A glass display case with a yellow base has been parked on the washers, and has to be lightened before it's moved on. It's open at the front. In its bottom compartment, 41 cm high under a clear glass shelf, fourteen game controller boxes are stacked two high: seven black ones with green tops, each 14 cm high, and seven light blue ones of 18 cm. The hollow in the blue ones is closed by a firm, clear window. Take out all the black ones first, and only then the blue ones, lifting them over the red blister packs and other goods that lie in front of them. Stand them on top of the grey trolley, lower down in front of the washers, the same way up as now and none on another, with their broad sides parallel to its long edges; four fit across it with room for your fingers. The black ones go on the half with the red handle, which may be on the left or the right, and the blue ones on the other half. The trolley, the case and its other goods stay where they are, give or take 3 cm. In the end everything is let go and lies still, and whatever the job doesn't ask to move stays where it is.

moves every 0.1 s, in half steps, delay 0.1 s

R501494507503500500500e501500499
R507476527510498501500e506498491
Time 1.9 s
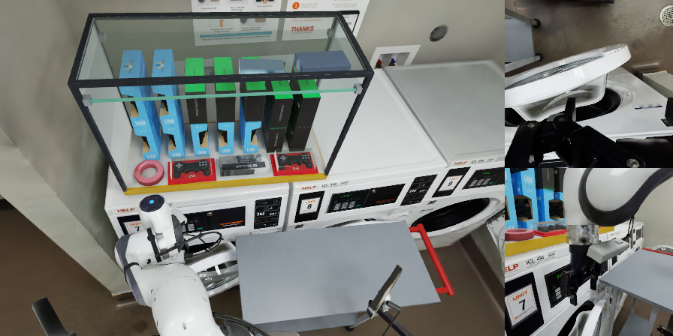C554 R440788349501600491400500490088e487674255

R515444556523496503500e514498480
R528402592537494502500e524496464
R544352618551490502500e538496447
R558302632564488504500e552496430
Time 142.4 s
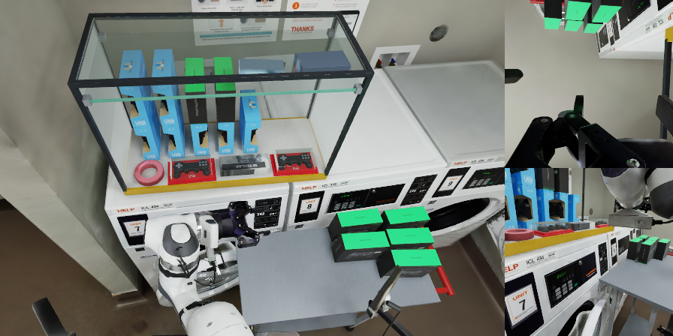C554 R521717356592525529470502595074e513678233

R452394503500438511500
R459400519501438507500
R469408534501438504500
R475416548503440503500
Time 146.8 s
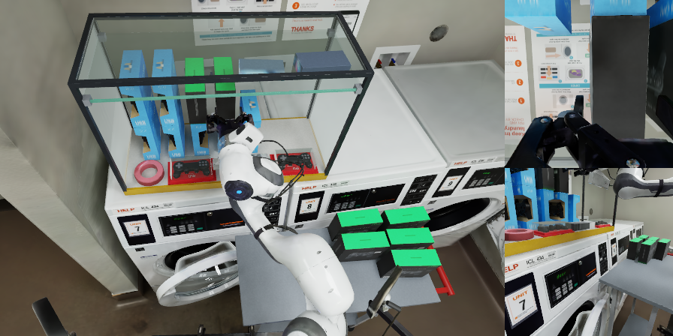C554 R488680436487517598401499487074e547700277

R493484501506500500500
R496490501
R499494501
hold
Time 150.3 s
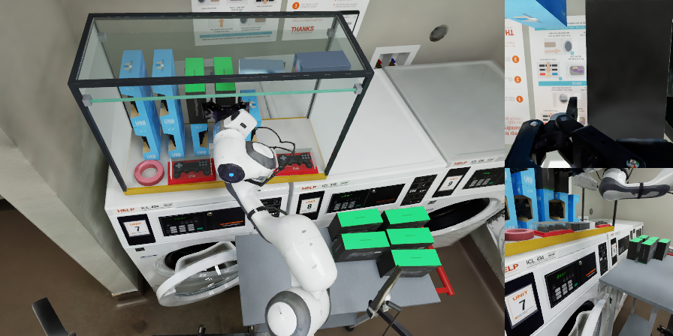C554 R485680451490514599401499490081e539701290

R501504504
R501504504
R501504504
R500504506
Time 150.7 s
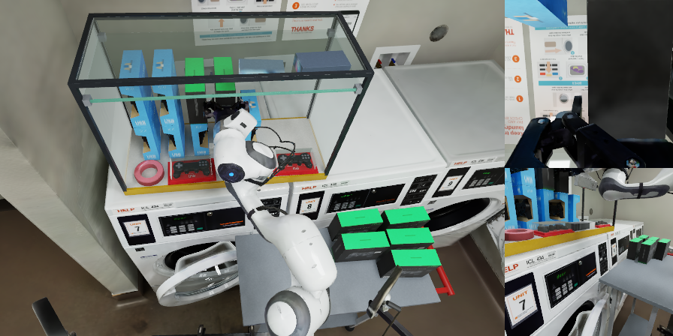C554 R485680451490514599401499490077e539702290

R499504504
hold
hold
R500496497
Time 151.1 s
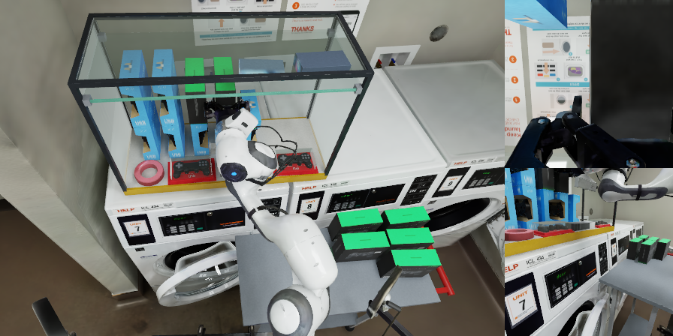C554 R485681452488514598401500488077e540704291

R500496497500502500460
R500496497499502499460
R501500499499502499460
R501502499499502499460
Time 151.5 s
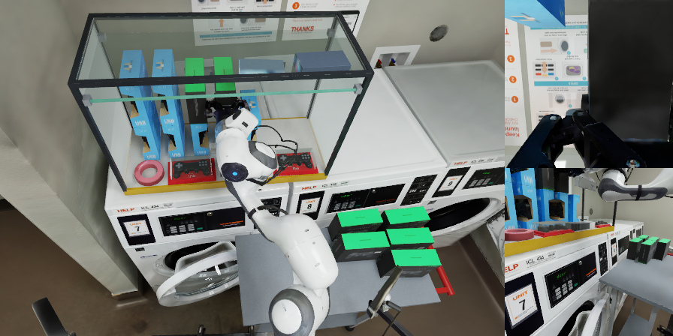C554 R485681452487514598401500487062e541704292

R501502499499502499460
R501502499499502499460
R501502499499502499460
hold
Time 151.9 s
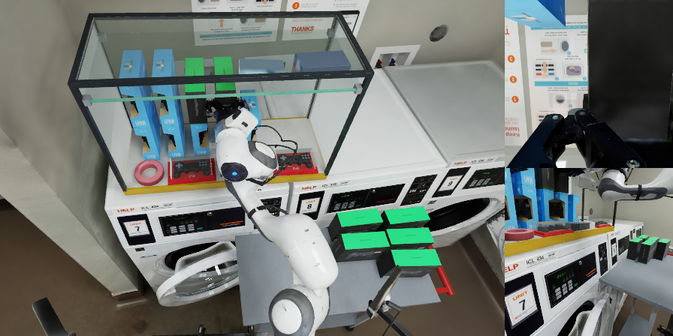C554 R485681452488514598401500488060e541704292

hold
hold
hold
hold
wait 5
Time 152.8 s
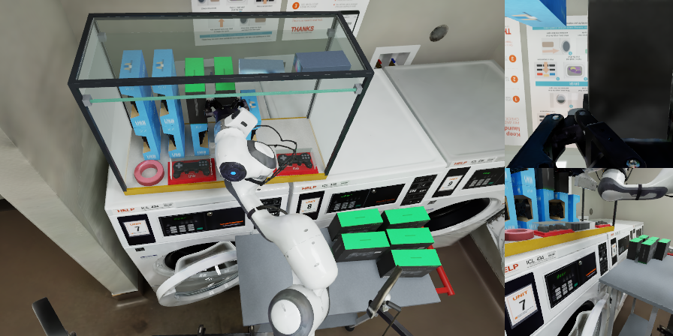C554 R485681452488514598401500488060e540704292

hold
hold
hold
hold
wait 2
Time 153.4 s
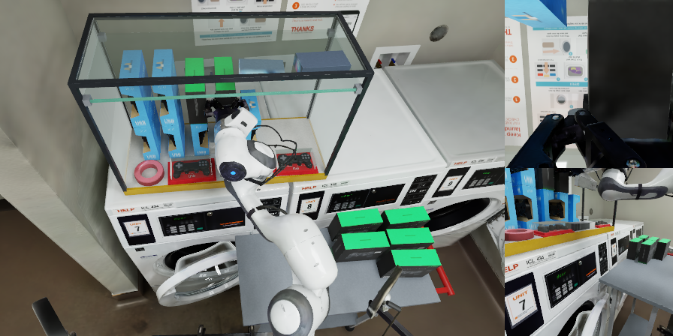C554 R485681452489514598401500488060e540703291

R501492499
R500484497
R501480479
R502476460
R504476433
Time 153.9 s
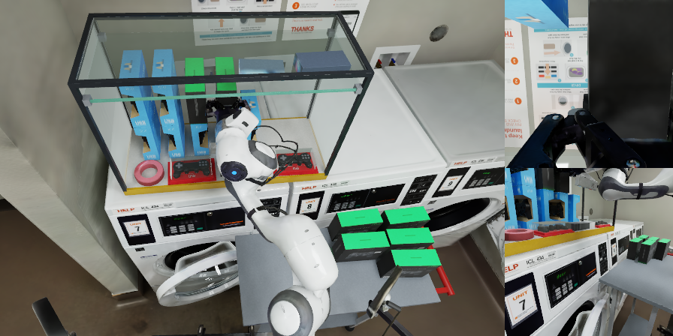C554 R486681451489515598401499489060e541703290

R506474411
R503476417
R503478411503502503490
R503480408504504504490
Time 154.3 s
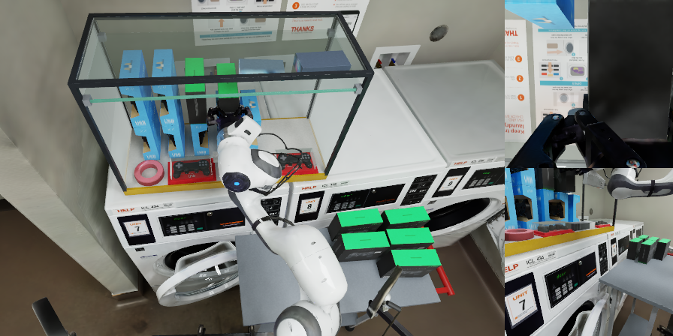C554 R488680441489516598401502489060e544699280

R502476401506504506490
R502474418507504504490
R512476416509508503490
R518476414510512501490
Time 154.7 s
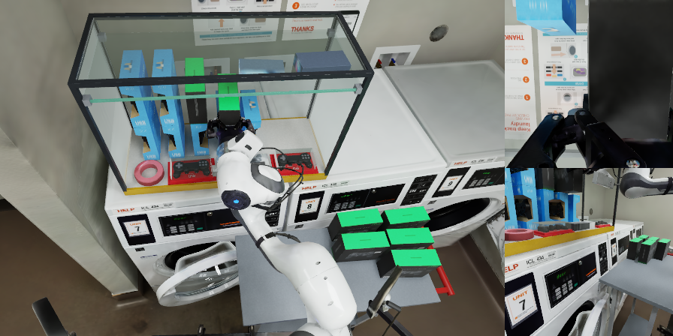C554 R489680428491517598400500490060e547696268

R522478406513516501490
R518474425513512501490
R529480425516518501490
R540484422517524503490
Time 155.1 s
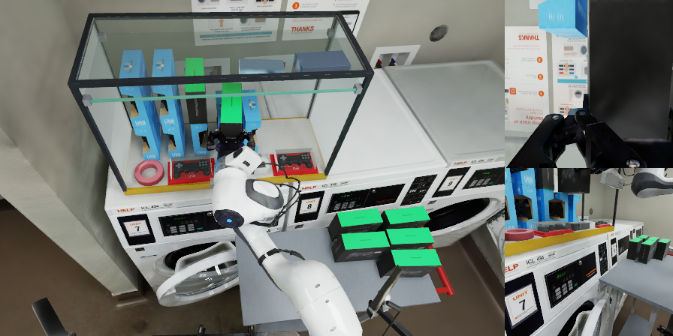C554 R492682418498515599400501498060e547694256

R538482433517522503490
R549492427518528501490
R560502427518534501490
R557502433518530501490
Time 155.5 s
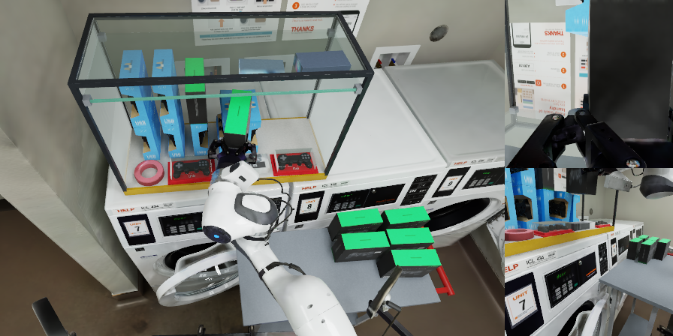C554 R497683410512511599401502512060e546692247

R556510432518530501490
R557514430518530501490
R553510434521528501490
R553498432524528501490
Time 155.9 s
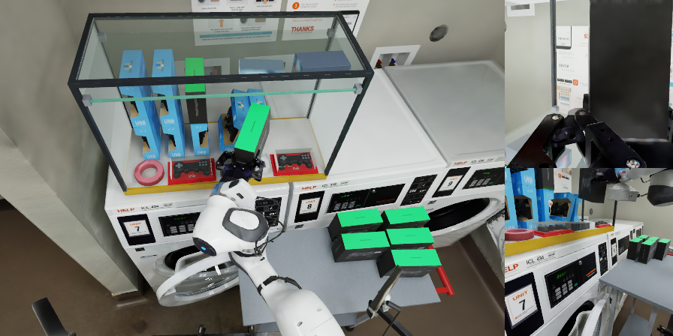C554 R507693403532509594405504531060e545692240

R555482433525526500490
R559474432527528498490
R542458446527518498490
R542458446527518498490
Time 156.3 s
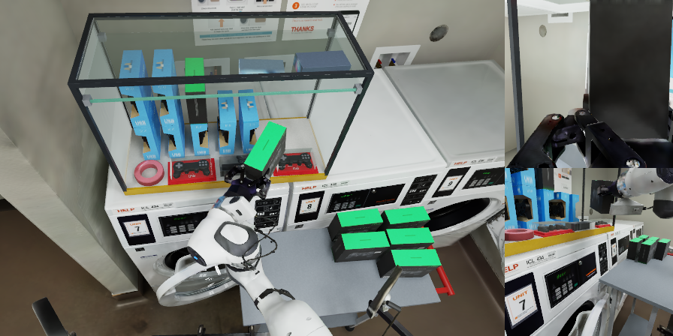C554 R517704396548507587412505548060e543691235

R543462444527518498490
R550468440527522498490
R538460447525516497490
R538460447525516497490
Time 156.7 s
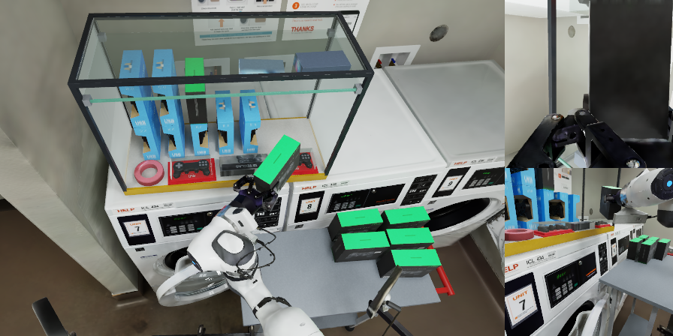C554 R525711389560505580420506560060e542691232

R541460447527516496490
R548464443527520496490
R535458453525514494490
R533458452524514496490
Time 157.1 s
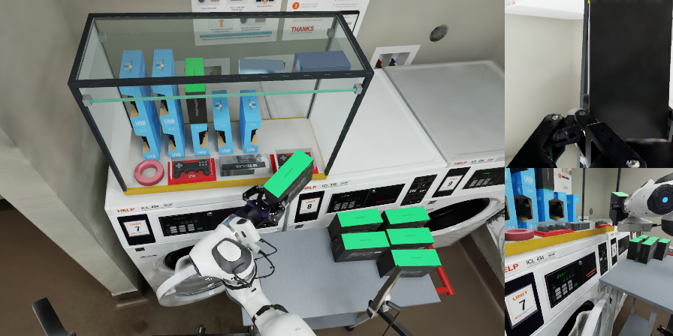C554 R534717382570503572428506570060e541691229

R536458452524516496490
R543462447525518494490
R532458456524514496490
R534460454523514494490
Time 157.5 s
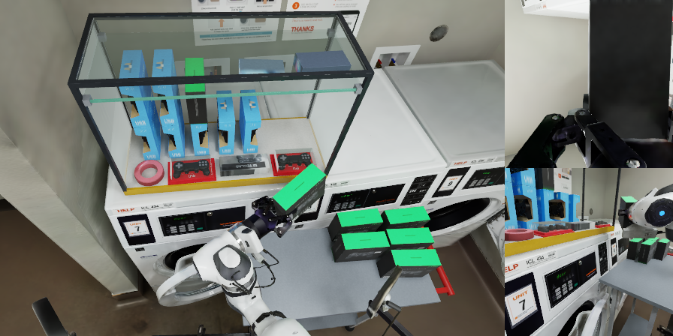C554 R543723374578500563438507578060e540691227

R536462454521516496490
R545464449521520496490
R534462460520514497490
R535468459520516497490
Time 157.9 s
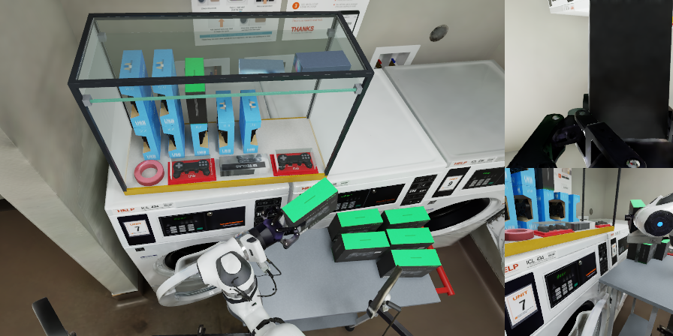C554 R551727366585498553447507585060e539691225

R539474457520516500490
R546478453520520500490
R535474464518516498490e493500487
R538476464517516500490e490498490
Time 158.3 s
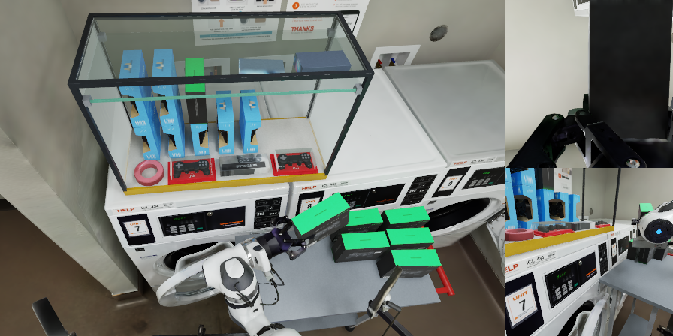C554 R559732357590497543457507590060e538691223

R539480466517516500490
R548484463517520497490
R538478473517516497490
R538486478517514497490
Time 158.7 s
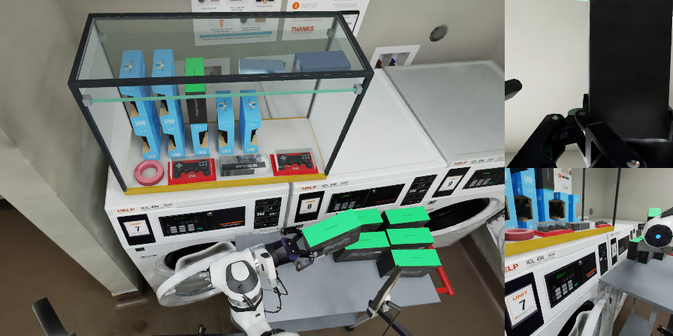C554 R567737349594499533467507594060e536690221

R539492480517514497490
R545500477516516498490
R537490486517514497490
R537494491517512497490
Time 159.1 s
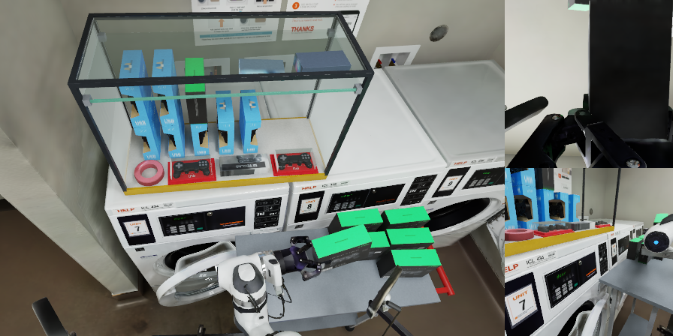C554 R575744342597501523477507597060e535689222

R540500497516512498490
R540504500516512498490
R545510505516512498490e483476545
R548512514516510498490e482474555
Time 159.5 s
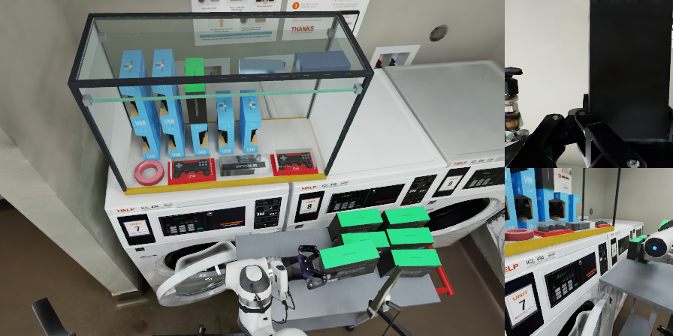C554 R582753335599503514485507599060e534688225

R543504525516508498490
R546510539516504501490
R546514550514502503490
R544516555514500503490
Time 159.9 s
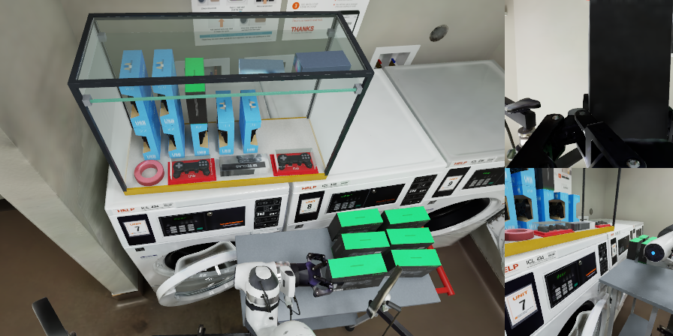C554 R590762331600507507493507600060e532685231

R547518563514498503490
R549520570514496503490
R546514576514494500490
R543506579514494497490
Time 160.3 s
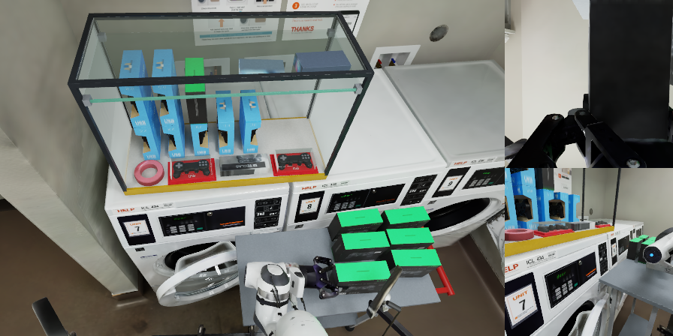C554 R597773331599514503496506600060e531683239

R538494582513492496490
R533488583514490494490
R522476578513488493490e489494551
R519474575513488493490e496498541
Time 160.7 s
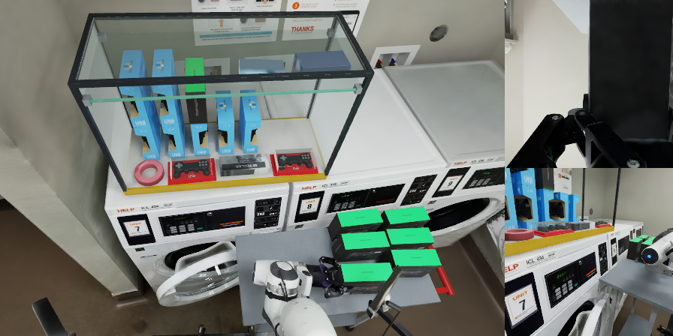C554 R604780333599517502497506600060e531682248

R516474575513488493490
R515474573514488491490
R512472573514486491490
R511472575514486491490
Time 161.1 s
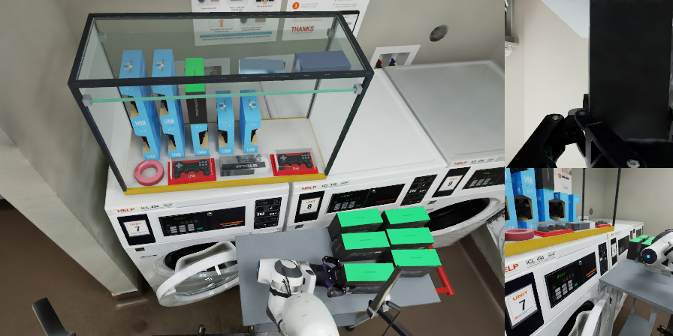C554 R607782334598518501498506600060e531682251

R509472573513486490490
R511474575511486491490
R511476575513486493490
R506472573513486493490
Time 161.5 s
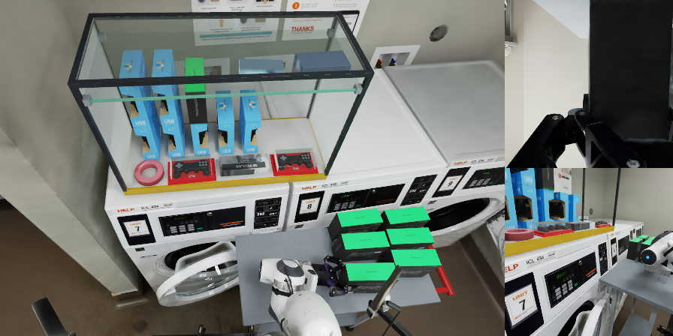C554 R609783335599517501498506600060e532683253

R502472572513486493490
R499472569514486494490
R498470568514486494490
R498470568514486494490
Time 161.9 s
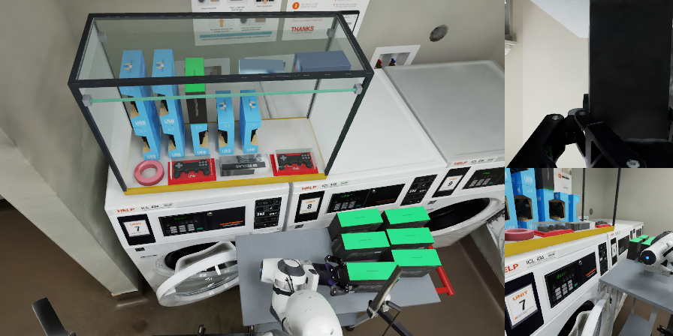C554 R610783335599517501498506600060e532683254

R498470568514486494490
R498476559511488497490
R498486542507492499490
R499498521
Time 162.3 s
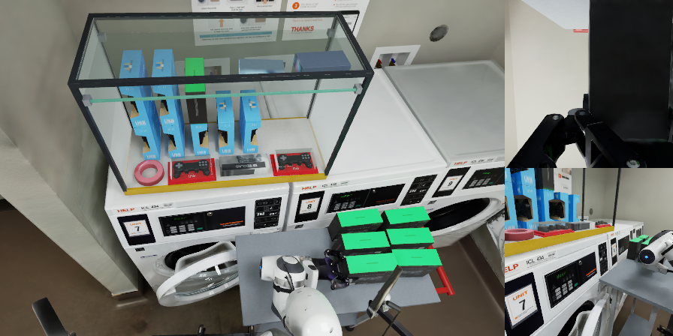C554 R610779342599513507493502600060e533684255

R500506506
R500508497
R500506494
R500500494
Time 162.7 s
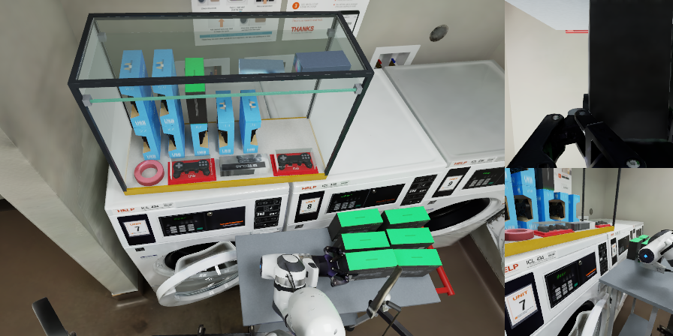C554 R610780344599514509491500600060e534685254

R499496496
R500494497
R499496499
R499496499
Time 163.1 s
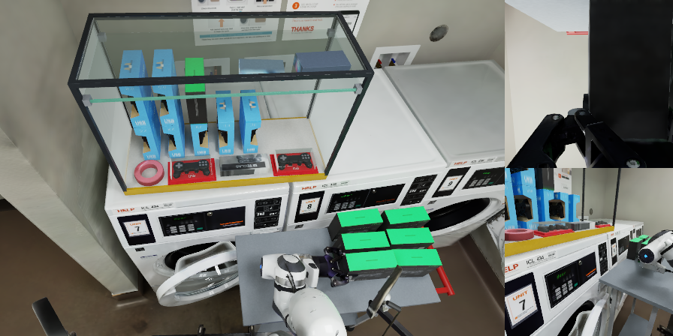C554 R610780344599515508492500600060e535685254

R499496499
R499496499
R499496499
R497496500
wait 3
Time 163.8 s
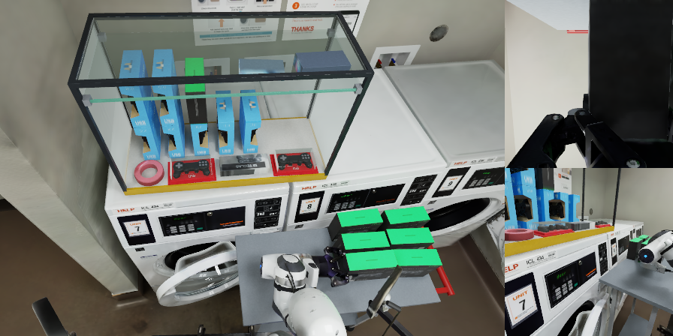C554 R610780344599514508492500600060e535685254

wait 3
R500510497500500503490
R503518497500500506490
R503518497
R504522499501502507490
R506528500500502508490
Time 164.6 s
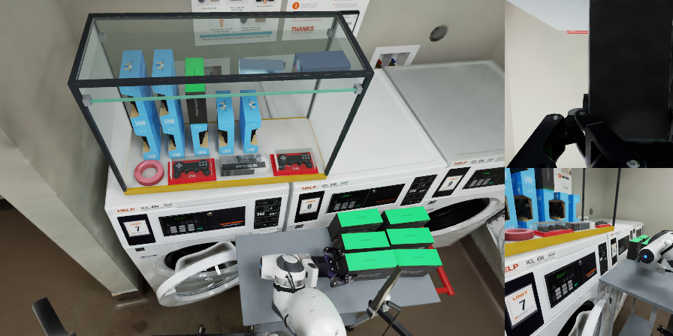C554 R609780344599514508492501600060e535685254

R506532503502500510490
R504530504502500510490
R506532506502500510490
R506534506503500511490
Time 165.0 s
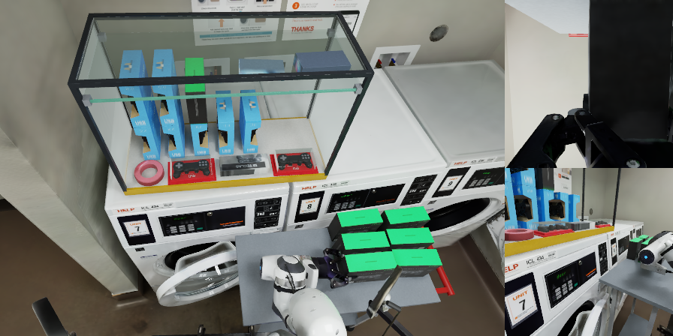C554 R610782343599515508492502600060e535685255

R506532508503500511490
R506528508503500511490
R506522508503500508490
R506520508503500508490
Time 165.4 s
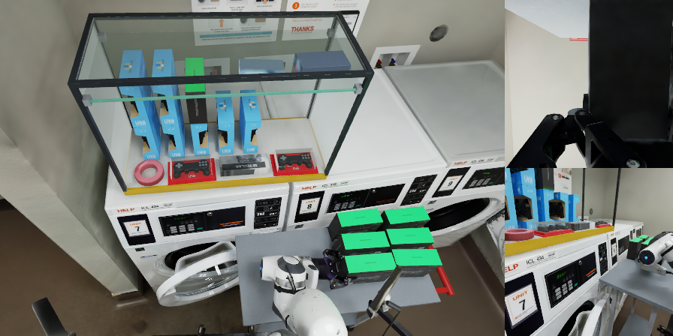C554 R610784343598517508492502600060e536686255

R507518510503500508490
R507518510503500508490
R507516510503500506490
R506510508
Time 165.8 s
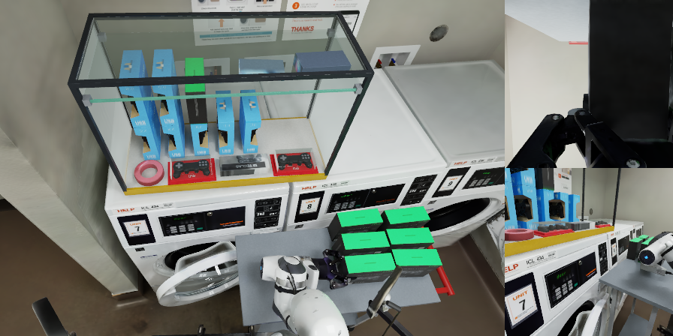C554 R610785343598518508492501600060e537686254

R504506507
R501502504
hold
hold
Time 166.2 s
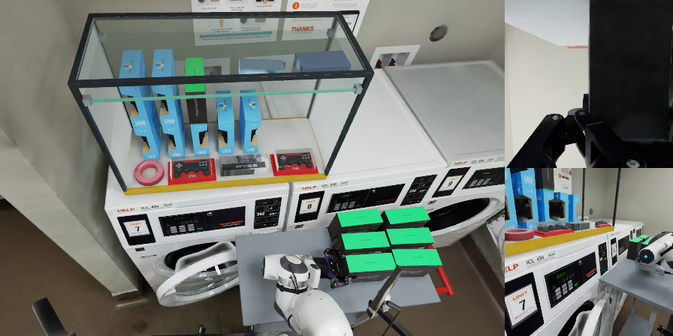C554 R611786344598520508492500600060e539687254

R497500497
R497500497
R497500497
R497500497
R497500497
R497500497
R497500497
R497500497500500500514
R497500497500500500515
R497500497500500500514
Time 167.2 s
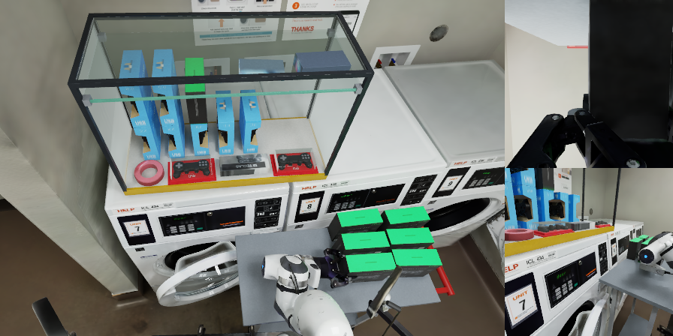C554 R611786344598520508492500600061e539687254

R497500497500500500511
hold
hold
hold
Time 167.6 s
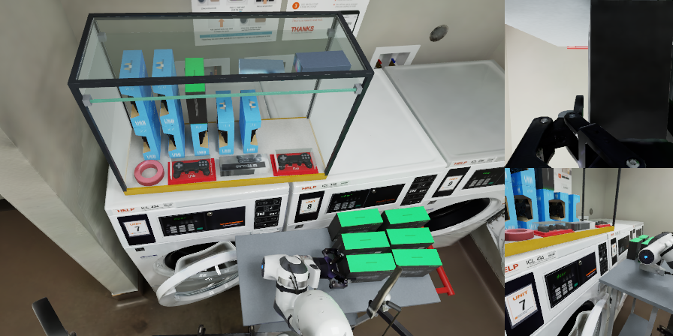C554 R610786344598520508491501600074e539687254

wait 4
R496496496
R490496493
R486496492
R481496487
R479496487
R477494486
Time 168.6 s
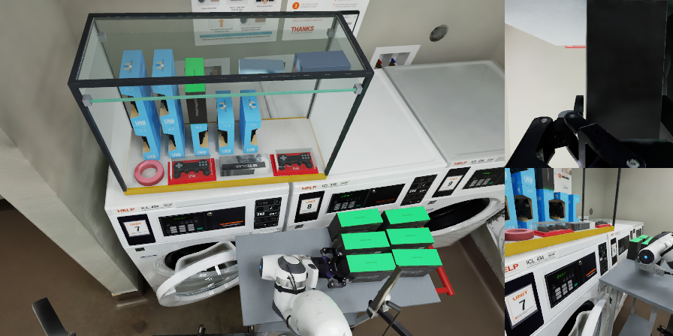C554 R608786345598520509490500600074e539687254

R474494486
R474494486
R473492485
R472492483
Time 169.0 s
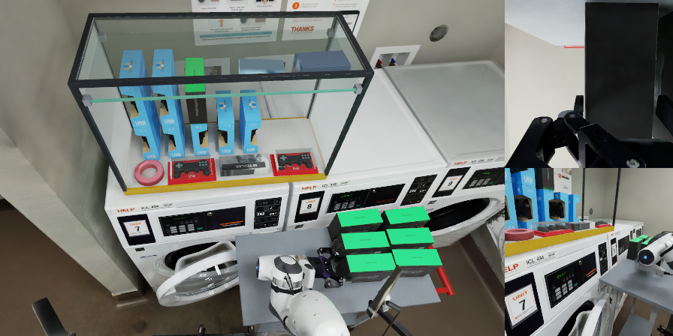C554 R605785345597520510490500599074e538686253

R469492483
R467492482
R455490483
R446486486499506499500
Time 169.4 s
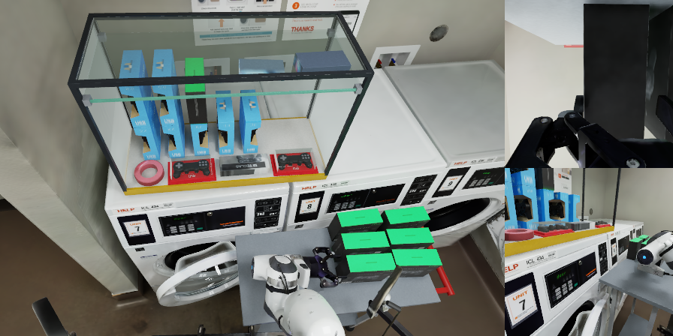C554 R600784345597520510490500599074e535685253

R433476496499506496500
R424468506500504492500
R432470509500504492500
R431466516500502492500
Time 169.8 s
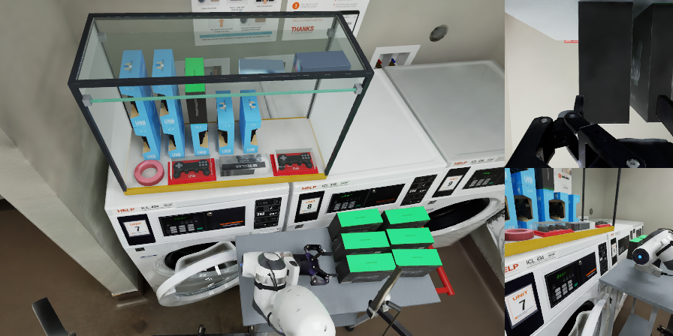C554 R591780346598518510490500600074e532683254

R430464523500502492500
R425458528500502492500
R441468520500502494500
R425454528500500494500
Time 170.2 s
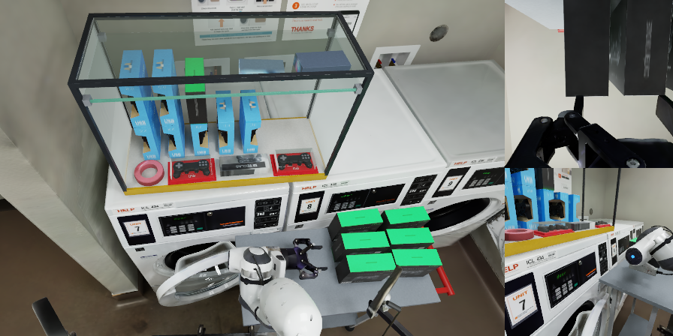C554 R580775350598514511489500599074e528682256

R411440536500498494500
R390426543499494496500
R379418549496490499500
R377416548494486503500
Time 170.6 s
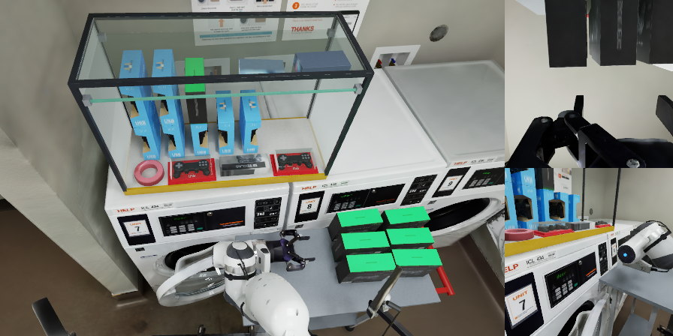C554 R567765356598509516484498599074e525680257

R380416545494484506500
R386416542493480510500
R390418538493478516500
R396416535490474518500
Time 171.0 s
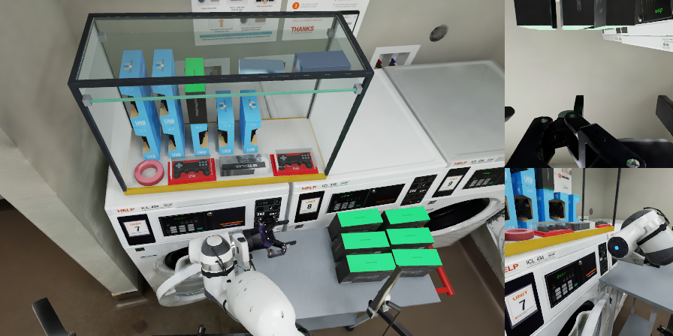C554 R547750364596504527473499596074e523680256

R397414534489470523500
R400410536487464521500
R401406538487460521500
R400406545487454519500
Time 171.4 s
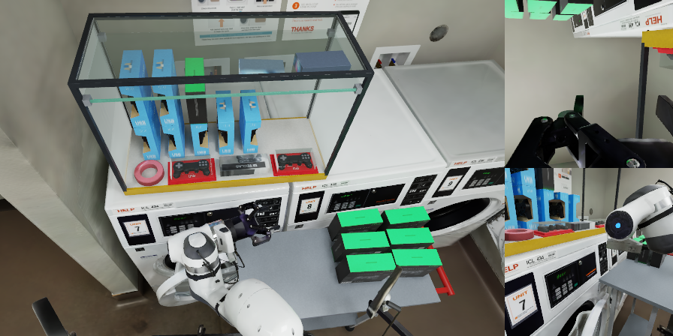C554 R530735370591508542458499591074e530682251

R399404552487450516500
R399402560489446514500
R395402565487444513500
R393402569487442510500
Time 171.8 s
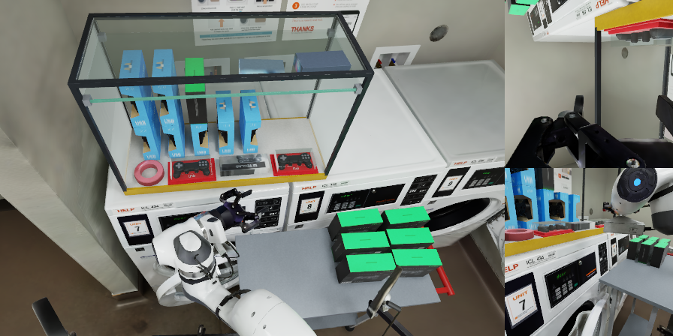C554 R515719377578515560439500579074e538686246

R392400573489442509500e545532514
R392400579490440507500e538528524
R392400582492440506500
R393404586493440501500
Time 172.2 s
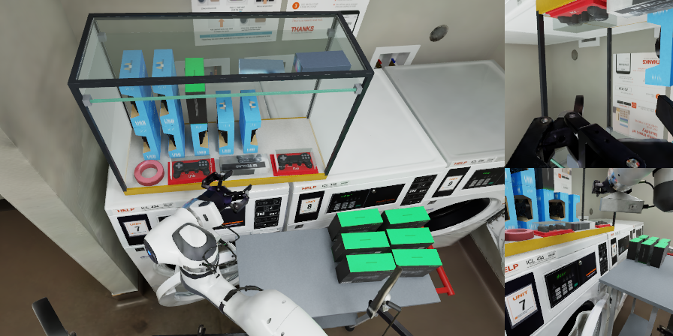C554 R500704387559520579420499560074e543690247

R393410592494440500500
R396420594497438500500
R398426596497438500500
R409438593500442500500
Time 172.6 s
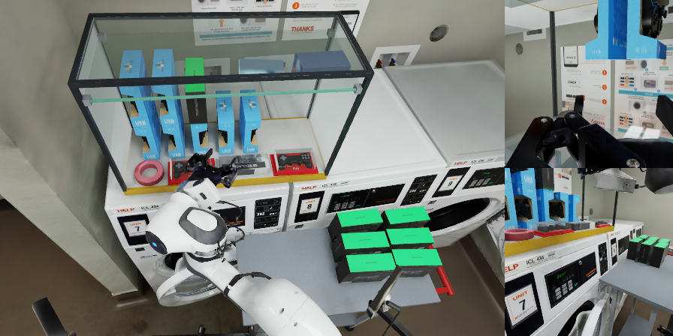C554 R485690399535520592407500535074e545691253

R419446586501446499500
R430456574503454500500
R434464576504456499500
R434468578506458500500
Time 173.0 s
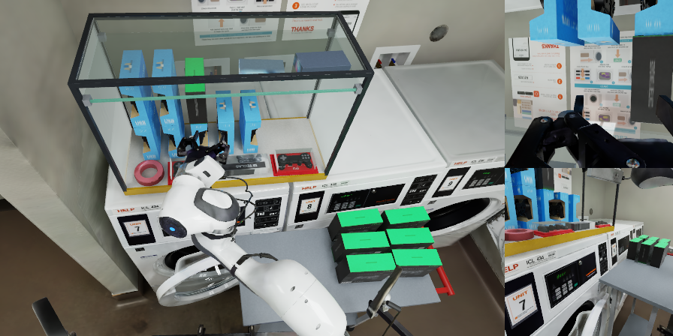C554 R475682411513519597401500513074e546694262

R439472580506460500500
R446480575506466500500
R455484565506472500500
R462488556504478501500
